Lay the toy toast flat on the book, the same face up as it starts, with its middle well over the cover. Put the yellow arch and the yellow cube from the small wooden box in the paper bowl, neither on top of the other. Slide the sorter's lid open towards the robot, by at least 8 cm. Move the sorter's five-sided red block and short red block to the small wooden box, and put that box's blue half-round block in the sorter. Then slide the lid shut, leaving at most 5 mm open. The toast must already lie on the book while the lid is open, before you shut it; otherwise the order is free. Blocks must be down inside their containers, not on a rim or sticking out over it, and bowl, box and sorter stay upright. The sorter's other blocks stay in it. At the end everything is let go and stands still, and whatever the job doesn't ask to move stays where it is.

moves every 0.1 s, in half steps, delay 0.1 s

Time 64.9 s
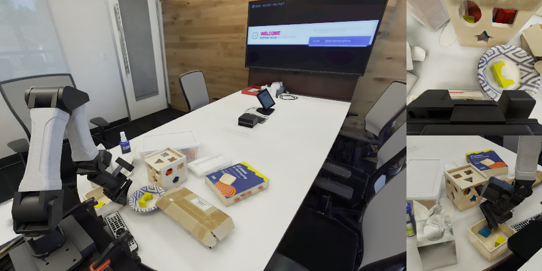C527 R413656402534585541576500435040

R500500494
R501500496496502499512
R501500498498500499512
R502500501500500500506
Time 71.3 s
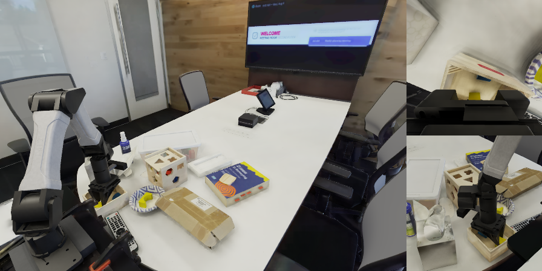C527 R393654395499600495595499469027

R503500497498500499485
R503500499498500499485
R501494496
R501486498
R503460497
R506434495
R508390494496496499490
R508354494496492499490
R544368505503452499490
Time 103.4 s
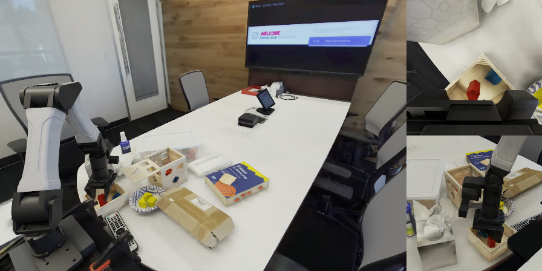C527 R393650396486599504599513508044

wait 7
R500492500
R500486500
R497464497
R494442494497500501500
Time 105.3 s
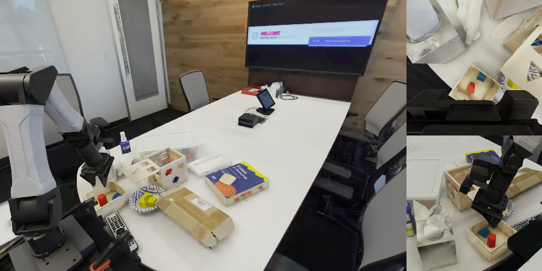C527 R396633401506595530599498485046

R523482541568564471500
R525480539568562469500
R524492545561556471500
R519504552555552471500
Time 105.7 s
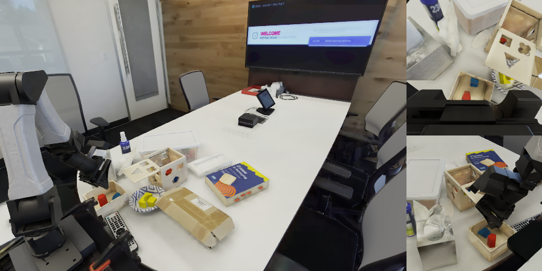C527 R398634402532582548590489459051

R520536529529534480500
R517554505510520488500
R511532504505510497500
R503510509506504500500
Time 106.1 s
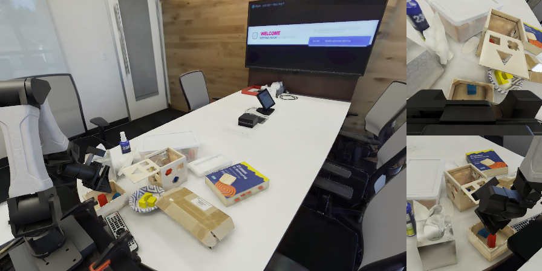C527 R400641404548572551582484445051

R499492516510502501500
R499488516508502500500
R500490513506502500500
R500492508
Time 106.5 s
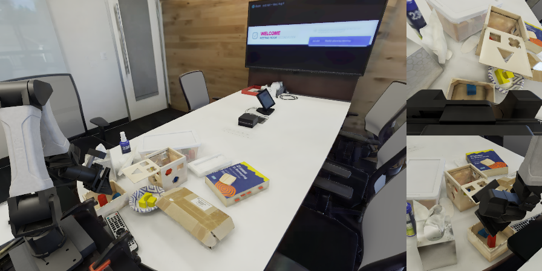C527 R400643404549571550581484444051

R500492506
R501494504
R499494504
R499496504
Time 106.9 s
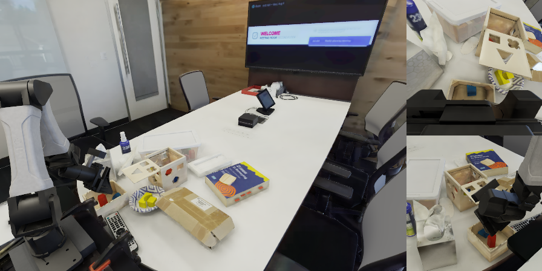C527 R401642405549571551581485443051

R499496504
R499496504
R499496502
R499496502
R499496502
R499496502
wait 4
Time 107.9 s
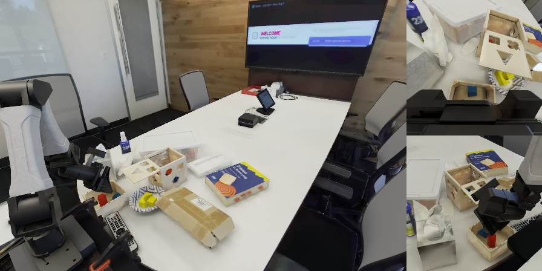C527 R400642405549570551581485443051

hold
R502508515503500503500
R503514530507500504500
R512532542506500506500
R517554545503500505500
R518568524496498501500
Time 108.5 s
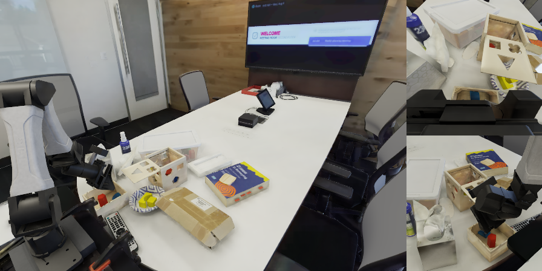C527 R402642410549568554580490440051

R512570508492496500500
R504562495492496500500
R500556492492496500500
R502546488490496499500
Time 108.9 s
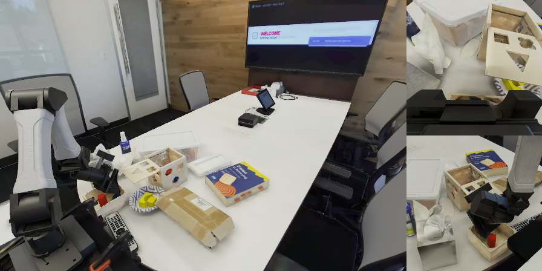C527 R404650413550568553579490439051

R505540485490496499500
R503532484490496499500
R503530484490496499500
R503526484490496499500
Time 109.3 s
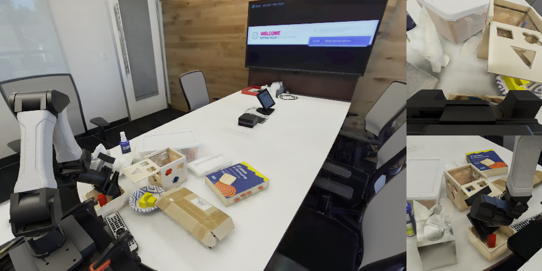C527 R404653413550569553579489439051

R503526484492496500500
R503526484492496500500
R503526484492498500500
R503524484490498499500
R501514490494498500500
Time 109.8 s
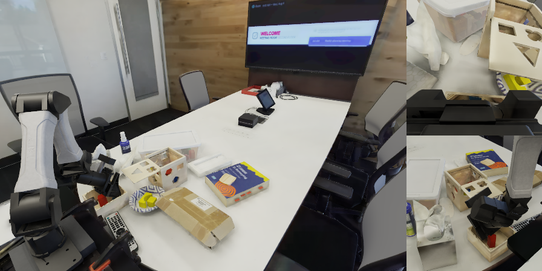C527 R405655412550569552579488440051

R499504496
hold
hold
R501500498498500499460
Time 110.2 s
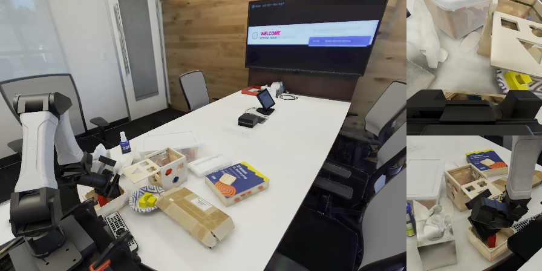C527 R405656411549570551580487441051

R501500498498500499460
R501500498498500499474
R501500496498500499482
R501500498500500500482
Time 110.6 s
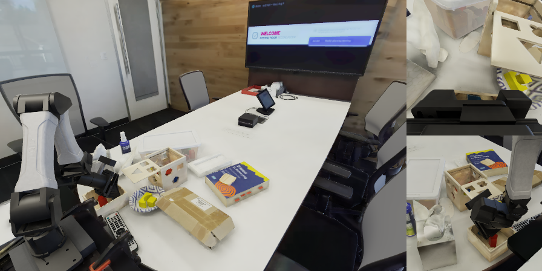C527 R405656411549570551580487441030

R501500498500500500482
R501494498
R501488498
R497472495
R496458492498500499490
R492446485497502497490
R487440481497502497490
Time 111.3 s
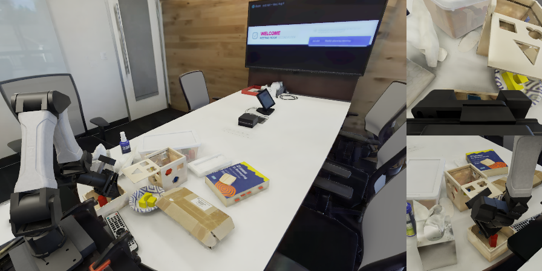C527 R405654410550571549580485441030

R492442460491502495490
R498446441486502491490
R503430442486504491490
R505412456488504492490
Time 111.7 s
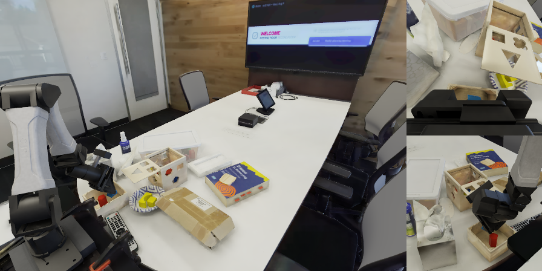C527 R403645406550573546580481443030

R498384487497500497490
R489366509504498501490
R486362538507480511490
R486366558507462517490
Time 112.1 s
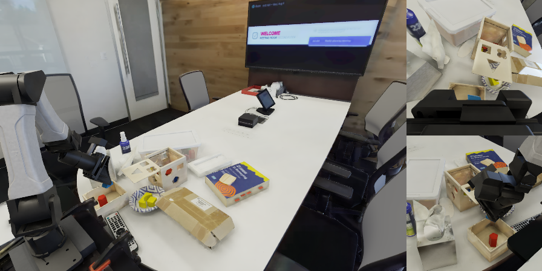C527 R403628405550574546580481444030

R520398576503432518490
R556426589498410514490
R586468575486398510490
R591488564481388509490
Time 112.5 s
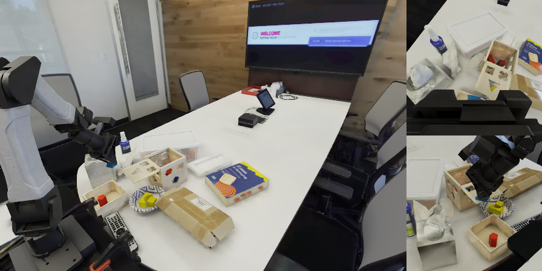C527 R410614416529578555593490465030

R586498554476384511490
R583510536469382511490
R584506526467384511490
R585496522469384511490
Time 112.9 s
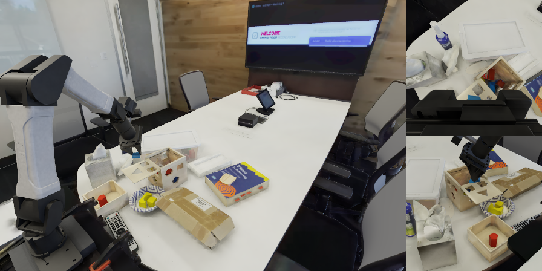C527 R431612428500585552599494511030

R594498548480394502490
R603504572494404494490
R570534558501434490490
R535560534503462490490
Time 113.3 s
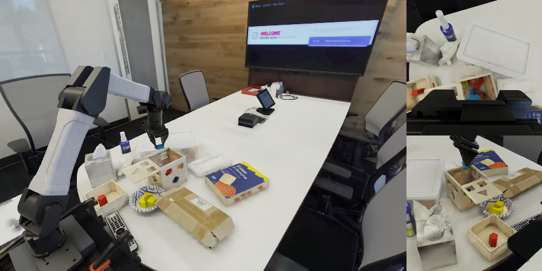C527 R452610442480588544585493553030

R497556501499480497490
R489538501498490499490
R490522505500494500490
R493514508
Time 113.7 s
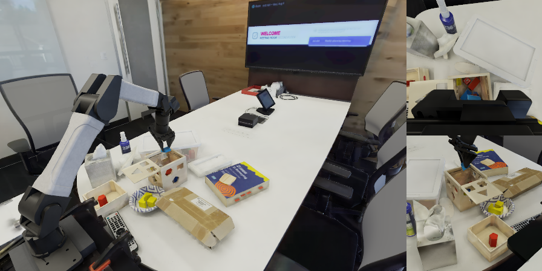C527 R455615443478588541579492561030

R491514508
R491514508
R491514508
R492514504
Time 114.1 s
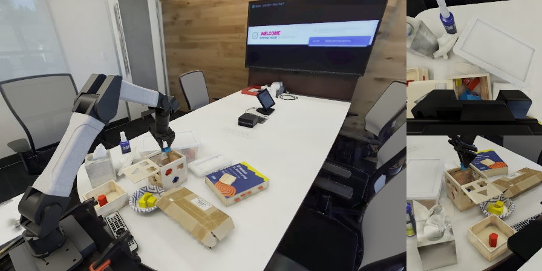C527 R455615444478588541578491562030

R494510500
R498506499
hold
hold
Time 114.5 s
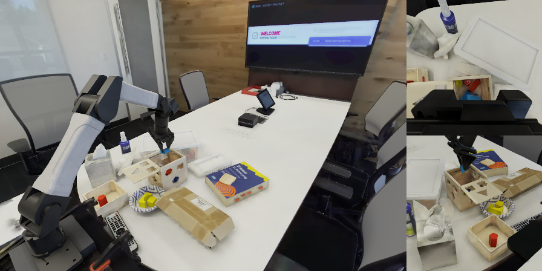C527 R454617444477588541577491563030

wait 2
R505508510505500497490
R508518521509500497490
R507546523511500497490
R506572521509500499490
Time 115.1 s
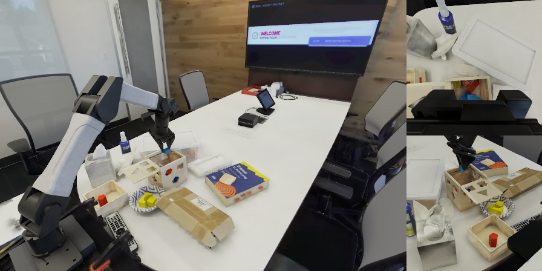C527 R455619446478587543577489562030

R501590511506500502490
R500594506501500503490
R499580504
R502564507502500501490
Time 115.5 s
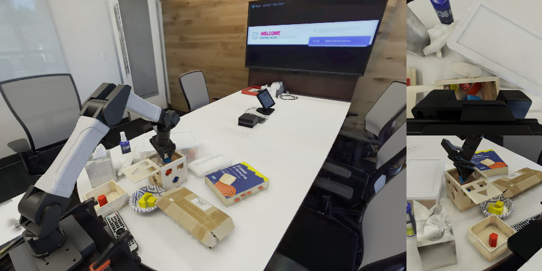C527 R454634446476587543577490563030

R502546507
R502536507502500501490
R499526502
R499520497499500502490
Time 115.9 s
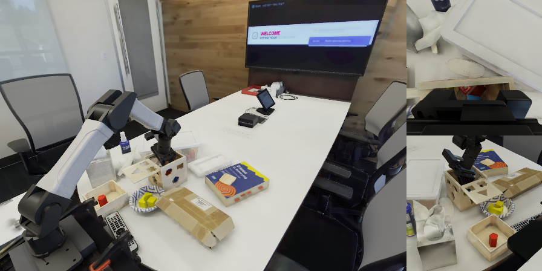C527 R454642446476587543577491563030

R499510497
R500504500
hold
hold
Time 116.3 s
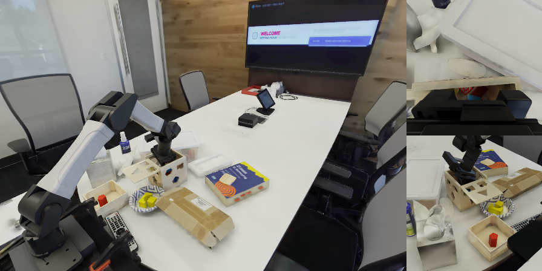C527 R454644445475587542577491563030

R502500501500500500514
R502500501500502500512
R502500501500502500511
hold
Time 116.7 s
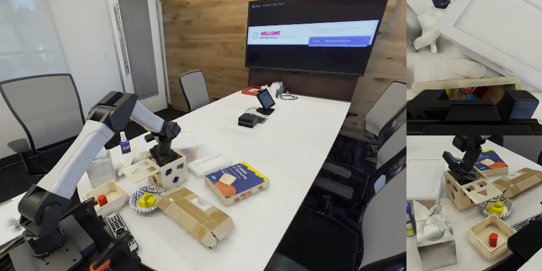C527 R454644445475587542577491563041

hold
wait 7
R500494500
R500488500
R501470498
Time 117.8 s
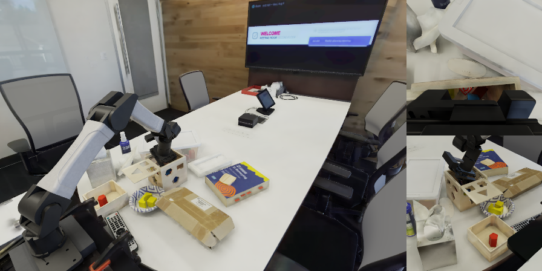C527 R454644445475587543577491563040

R499452496
R500420492496500499500
R501386490494500498500
R516360488490504486500
R531346487486506472500
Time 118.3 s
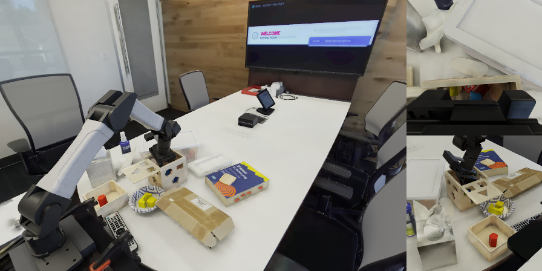C527 R453641443474589538578496563040

R543386488480508456500
R546436481473510445500
R539482475469510444505
R539504468466510448505
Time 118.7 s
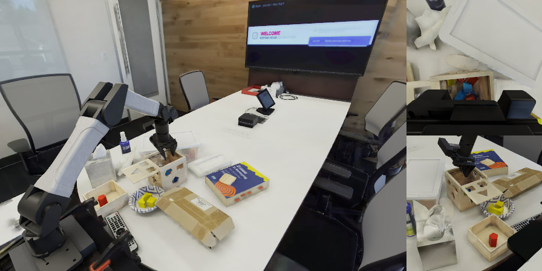C527 R459628444492594533578485561041

R540532473476506463500
R540556473486504479500
R528556471490502493500
R520546475492502498500
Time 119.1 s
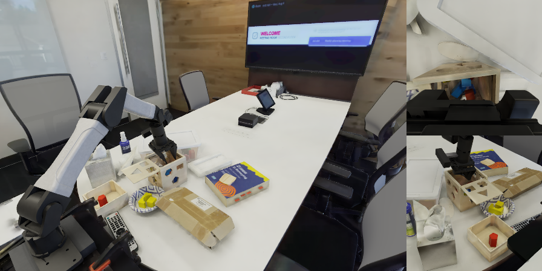C527 R461634441507597522576480562045

R517522484
R515506492
R510498495
R510498495
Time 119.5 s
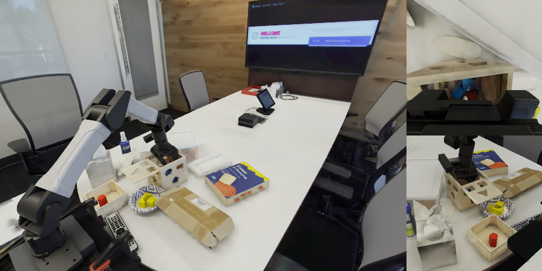C527 R462638439507598520577482561045

R508498494
R508496494
R508496496
R507494498
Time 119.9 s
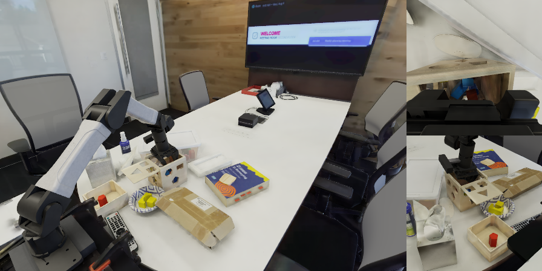C527 R462639439508598520576482562045

R504494501
R501494503
R499494502
R499494504
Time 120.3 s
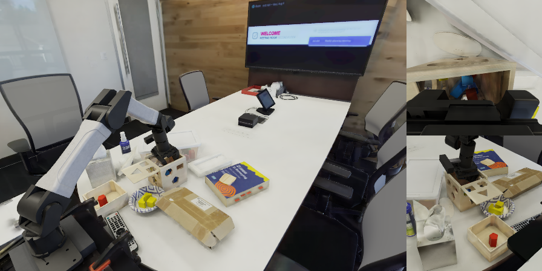C527 R463639438508598519576481562045

R499494502
R499494502
R499494502
R499494502
R499494502
R499496502
R499500504
R499504504
R499512504
R499522504501498503500
R499528502
R500536500
R499542496
R498548493
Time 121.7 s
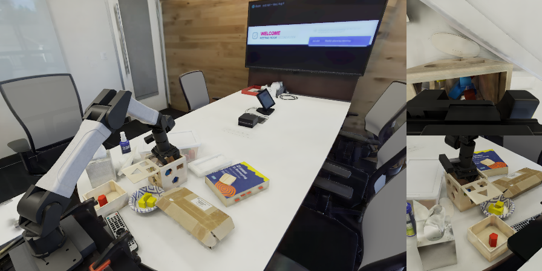C527 R464639440509597521575479562045

R495550488495500503500
R495552484492500504500
R495548484491500503500
R494544486492500504500
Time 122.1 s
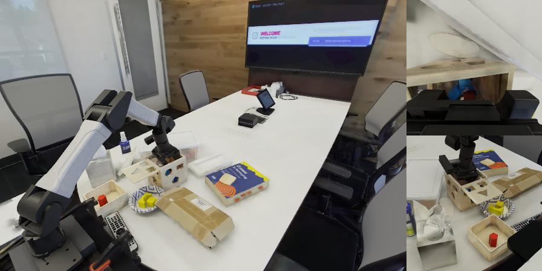C527 R464640440510597522575479562045

R495538488492500504500
R495534490494500505500
R495534490494500505500
R495534488494500505500
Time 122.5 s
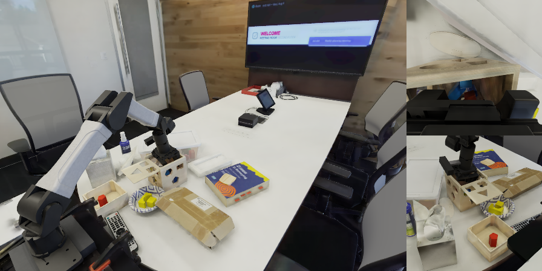C527 R464641439509597521575479562045

R497530491
R499516496
hold
R502494507
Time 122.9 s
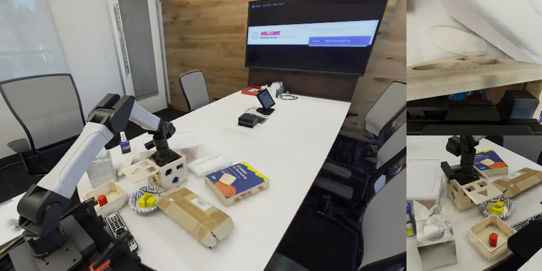C527 R463646437508598517576483563045

R502492507
R500492506
R502492507
R502492507
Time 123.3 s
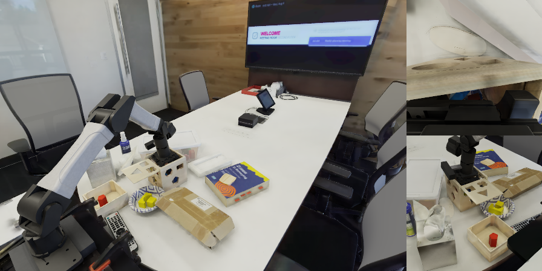C527 R463646437507598518576483563045

R503494505
hold
hold
hold
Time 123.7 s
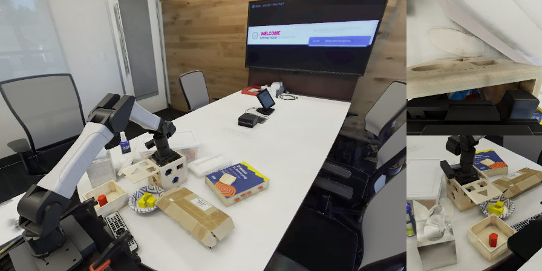C527 R463645438508598519576482563045

R499500497500500500465
R499500497500500500465
R499500497500500500479
R499498497500500500483
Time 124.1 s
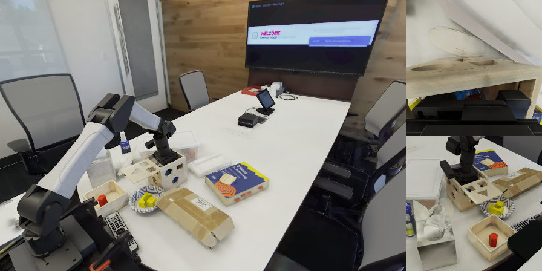C527 R463645438508598519576482563029

R499500497500500500483
R499500497500500500483
R499492497
R499486497
R497468497
R496450499498502499490
R490424497496502501490
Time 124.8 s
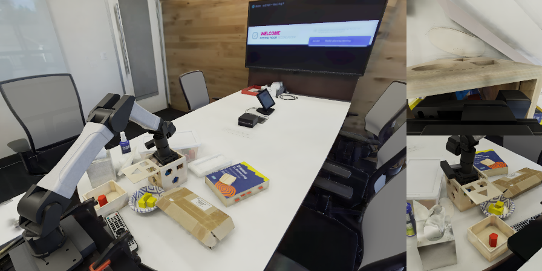C527 R463646438508598519576482563029

R488400498496502501490
R488370498496502501490
R489346495496502501490
R487334502503510499490
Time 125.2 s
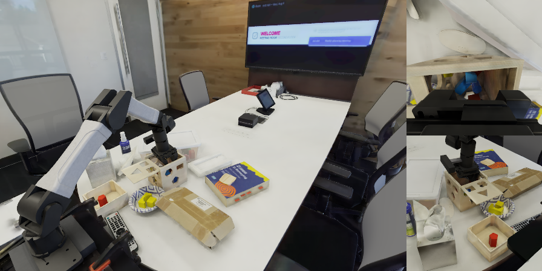C527 R463636436506599514576486564029

R481332507509516499490
R453356504523536501490
R422378501532550504490
R381414484536562507490
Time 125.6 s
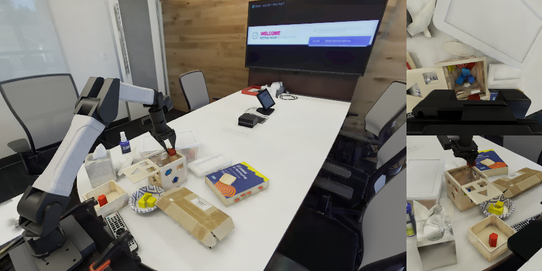C527 R463616438508598520580482558029

R361440482539568508490
R353472469537566509490
R356488459533564508490
R361502455532558506490
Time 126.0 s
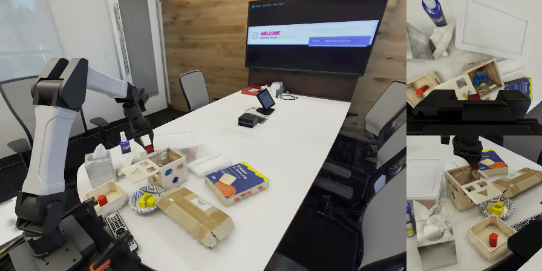C527 R438606428511595530593480530029

R366508454530554503490
R366516460530548503490
R368522467532544504490
R386544481532538506490
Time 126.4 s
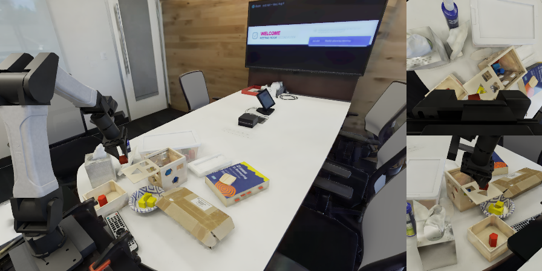C527 R415611416516593534597480510029

R402564490531532508490
R435582499524526505490
R459594504516518503490
R484586499504514499490
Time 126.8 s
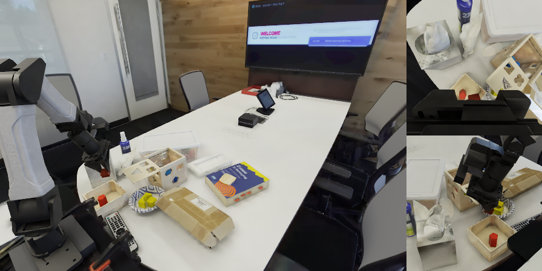C527 R400622409517590539598481500029

R497576484494510498490
R499540491497508497490
R497518501
R498506508
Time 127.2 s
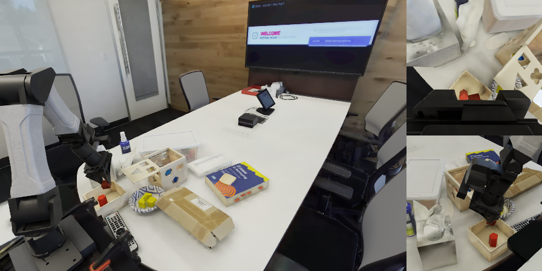C527 R400633406519592536598481497029

R496506505
R497506501
R498508499
R498508499
